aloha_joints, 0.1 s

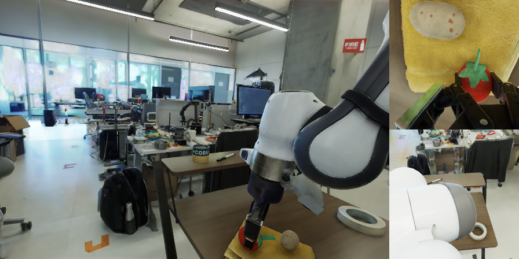R joints 13 45 8 -113 -13 164 -5, 577 242 46, 10 8 -99, -57 82 0, 46. Camera 277 547 371, 89 -42 -17, -42 -91 5
[0.226, 0.778, 0.138, -1.966, -0.227, 2.857, -0.088, 0.51]

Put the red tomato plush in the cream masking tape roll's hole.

[0.224, 0.778, 0.138, -1.965, -0.227, 2.856, -0.090, 0.06]
